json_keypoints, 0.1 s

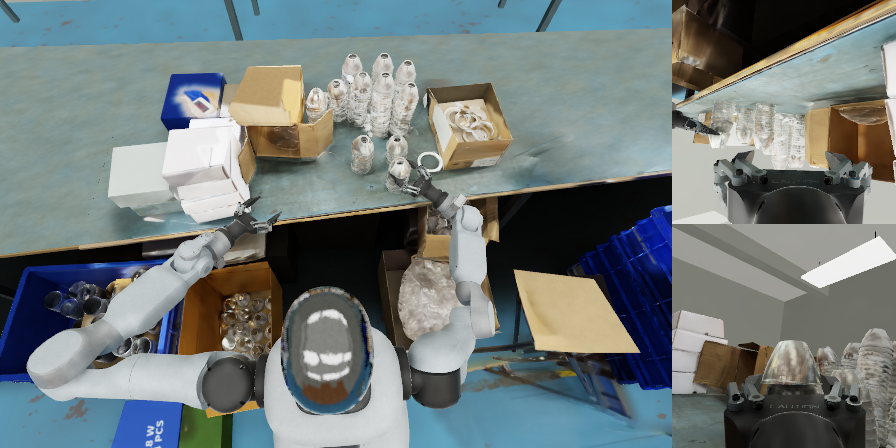R 663 -238 120, 60 76 26, 76 -64 11, 73. L 522 185 151, 72 -64 -27, 66 75 -5, 93. Camera -48 -19 1166, 44 0 -90, -4 -100 -2
{"right": {"points": [590.3, -328.5, 89.1, 627.4, -208.1, 115.2, 697.7, -267.6, 125.2]}, "left": {"points": [435.8, 261.9, 183.8, 558.9, 227.3, 148.5, 484.8, 142.3, 154.0]}}

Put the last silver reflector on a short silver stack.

{"right": {"points": [593.2, -329.7, 78.6, 635.7, -213.9, 105.4, 695.1, -264.1, 113.9]}, "left": {"points": [435.8, 261.9, 183.6, 559.1, 227.4, 148.5, 484.6, 142.0, 154.0]}}
